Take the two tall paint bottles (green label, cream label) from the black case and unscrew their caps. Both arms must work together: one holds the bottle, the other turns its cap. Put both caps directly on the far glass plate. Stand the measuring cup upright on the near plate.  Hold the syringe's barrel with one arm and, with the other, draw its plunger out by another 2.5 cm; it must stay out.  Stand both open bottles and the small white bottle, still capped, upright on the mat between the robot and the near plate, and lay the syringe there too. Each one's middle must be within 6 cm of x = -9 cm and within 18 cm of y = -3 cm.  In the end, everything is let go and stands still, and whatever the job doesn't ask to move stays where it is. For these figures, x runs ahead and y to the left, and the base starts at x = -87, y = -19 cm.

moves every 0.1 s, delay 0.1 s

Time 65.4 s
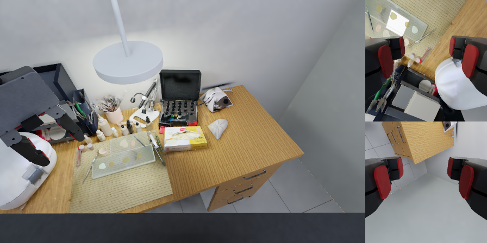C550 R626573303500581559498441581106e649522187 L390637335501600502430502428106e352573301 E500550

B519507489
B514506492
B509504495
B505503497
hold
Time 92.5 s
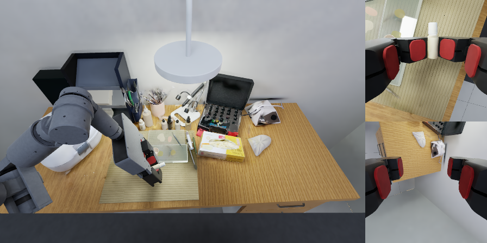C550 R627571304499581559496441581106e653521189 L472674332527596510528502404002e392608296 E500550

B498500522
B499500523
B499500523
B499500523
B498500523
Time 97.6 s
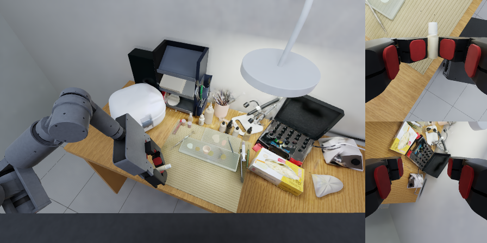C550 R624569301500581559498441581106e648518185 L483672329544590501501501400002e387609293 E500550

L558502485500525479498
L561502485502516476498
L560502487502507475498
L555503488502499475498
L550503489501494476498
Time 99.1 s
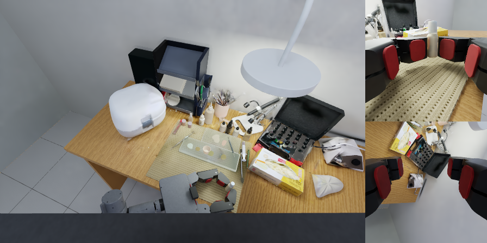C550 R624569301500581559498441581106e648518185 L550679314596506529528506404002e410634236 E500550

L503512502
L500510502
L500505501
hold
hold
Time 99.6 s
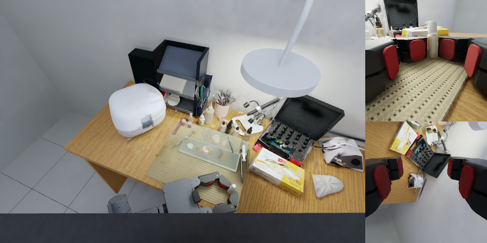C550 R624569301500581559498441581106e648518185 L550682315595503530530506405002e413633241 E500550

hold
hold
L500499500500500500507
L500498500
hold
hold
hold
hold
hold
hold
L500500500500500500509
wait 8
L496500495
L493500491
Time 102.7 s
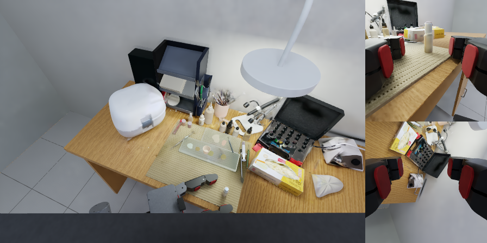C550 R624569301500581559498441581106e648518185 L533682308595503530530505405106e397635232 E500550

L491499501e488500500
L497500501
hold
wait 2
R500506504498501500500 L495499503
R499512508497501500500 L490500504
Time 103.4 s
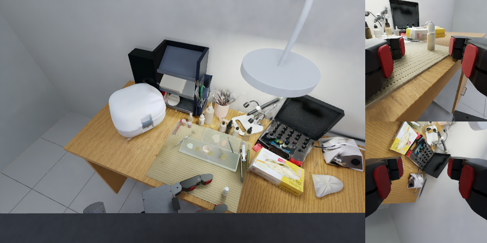C550 R624569301500581559498441581106e647514188 L531682309595503530530505405106e393635232 E500550

R498524517493503499500 L481500507
R498535524490504499500 L473500511
R498545530487505499500 L471501512
R497550534485506499500 L471501512
R498552534484506499500 L471501511
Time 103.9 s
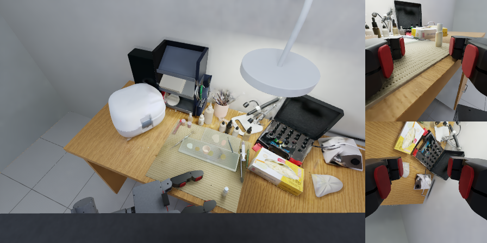C550 R623592317506592538505461592106e639495212 L516682314595503530530506405106e386634235 E500550

R497552533485506499500 L471500511
R497551532486506499500 L478500509
R497550532486507499500 L485500507
R497551533486507499500 L493500503
R496553533487507500500
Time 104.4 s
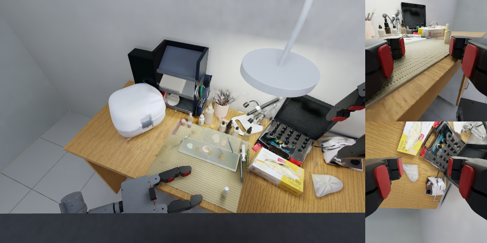C550 R622616334511598515516484597106e628486253 L508682318595503530530506405106e382633237 E500550

R496555532489509501500
R496555533491511502500
R496555533495514503500
R496555533498516503500
R497548530500515503500
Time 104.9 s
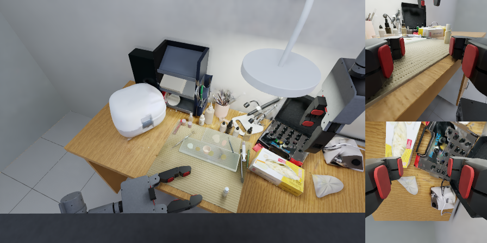C550 R620644353508600500538497592106e620502289 L508682318595503530530506405106e382633237 E500550

R497542526502514504500
R498530517502510503500
R499518511501506501500
R500508504
hold
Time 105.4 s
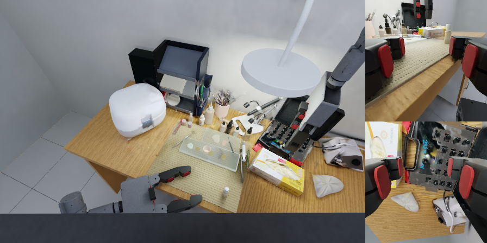C550 R620657362505600503553495585106e619514299 L508682318595503530530506405106e382633237 E500550

hold
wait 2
R499502500499503502494
R499504499499505503494
R500507498499505503490
R500510498499504502485
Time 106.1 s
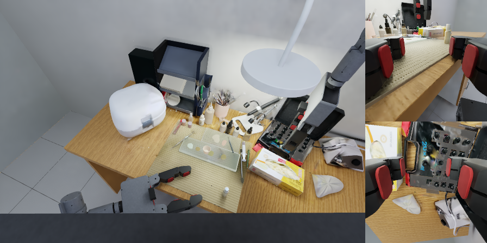C550 R619660361501600501557499582081e620517300 L508682318595503530530506405106e382633237 E500550

R499513499499502501482
R500514500500501501494
R500515500
R501515501500500500483
R500513500500500500485
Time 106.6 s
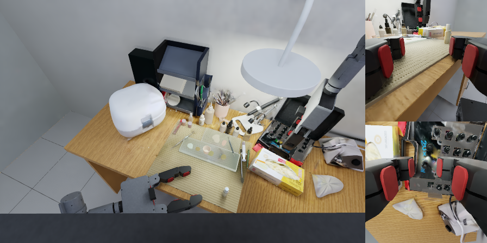C550 R619667361500600500559501580038e622521302 L508682318595503530530506405106e382633237 E500550

R499512499500500500511
R500508500500500500492
R500505499
R500501500500500500466
R500500500500500500460
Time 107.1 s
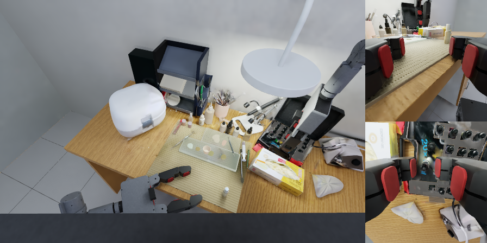C550 R619670361500600500559500580021e622523303 L508682318595503530530506405106e382633237 E500550

R500500500500500500487
hold
hold
hold
hold
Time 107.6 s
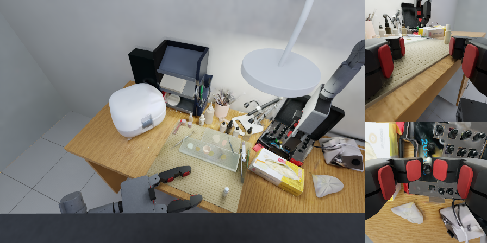C550 R619670361500600500559500580002e622522302 L508682318595503530530506405106e382633237 E500550

hold
R500498500
R500497500
R500494501
R500491500
R500483500
R500476500
R500481500
R501488500
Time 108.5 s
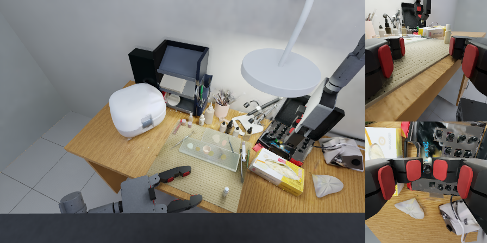C550 R618661361499600500559500581002e622519301 L508682318595503530530506405106e382633237 E500550

R501494500
hold
hold
hold
R496500495
R492500490500498500498
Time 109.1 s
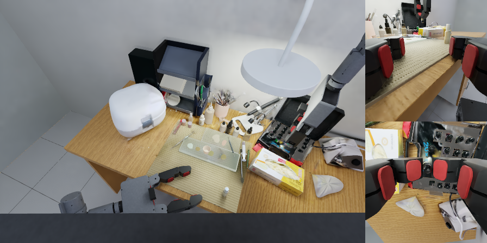C550 R618660361499600500559500581002e621516299 L508682318595503530530506405106e382633237 E500550

R484501478500497500498
R477501468500496500498
R470500460501495500498
R466501454501494499498
R460500457501492500498
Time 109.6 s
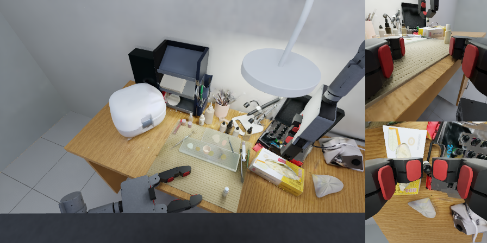C550 R602661339499600500551500586002e617505292 L508682318595503530530506405106e382633238 E500550

R457501460501490500498
R452501467501488500498
R447501473500486500498
R442501481500484500498
R440501486500483499498
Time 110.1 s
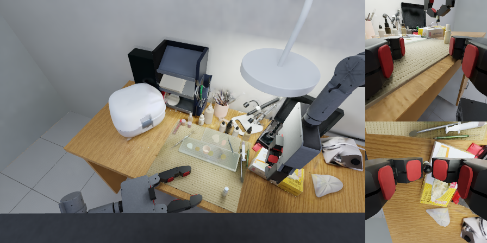C550 R574662324500600501528499596002e602499289 L508682318595503530530506405106e382633237 E500550

R439501491500482499498
R439502495500481500498
R439502498500481500498
R438501498500481500498
R439502497500480500498
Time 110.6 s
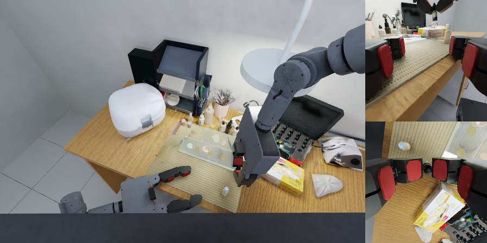C550 R541662323500600501493499600002e581504292 L508682318595503530530506405106e382633237 E500550

R440502498500481500498
R448510497499484499498
R456519497499486499498
R476528497500492500498e484528512
R492533498e496526514
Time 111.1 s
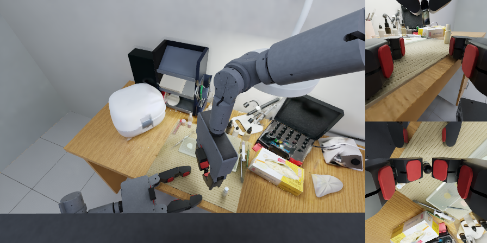C550 R518669322499600501469499595002e566514294 L508682318595503530530506405106e382633237 E500550

R499526499
R500518499
R500509500
hold
hold
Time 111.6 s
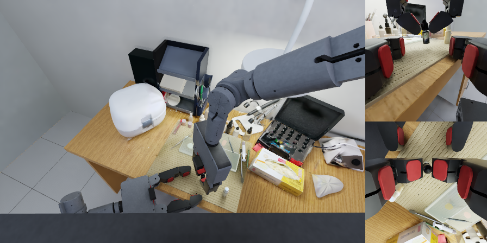C550 R518678322499600501470499595002e565519297 L508682318595503530530506405106e382633238 E500550

hold
R500500501504499501498 L505500502500500501489
R500499502508499503498 L510500505500500501489
R499499502507500503498 L515500507500500500482
R499499503505500501498 L519499509500500500488
Re503499501 L518499508
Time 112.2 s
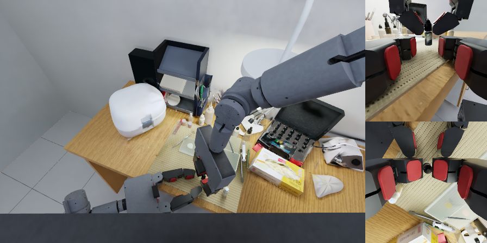C550 R519678322497599510469489595002e565516295 L513682321595503530530505405079e385633240 E500550

Re507502506 L515500508500500500481
L511500505500500500474
L508499504
L504500503501500500468
L503500502500500500460
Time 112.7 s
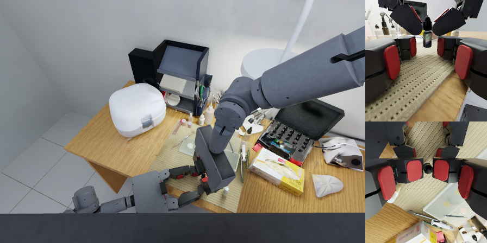C550 R518677322496599511470489595002e565516296 L520682323595504530530506405009e389634243 E500550

L509499503500500500495
Re507503506 L515500505
Re508504507 L513500505
L508499504
L504499501
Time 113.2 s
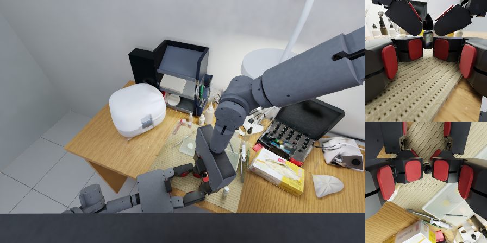C550 R520678323498599511468489594002e567517297 L524682325595504530530506405002e392634245 E500550

hold
hold
hold
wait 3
L500500500500500500540
L498500500500500500540
